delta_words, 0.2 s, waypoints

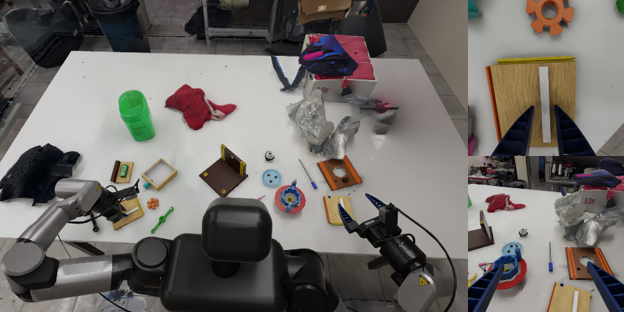R 398 812 352, -33 26 91, 94 1 34, 102. L -452 1020 397, 14 98 10, 52 2 -86, 25. Camera 1051, 0 83 55, 100 0 0

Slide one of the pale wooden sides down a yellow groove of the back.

L right 1 down 5 tipaway 0
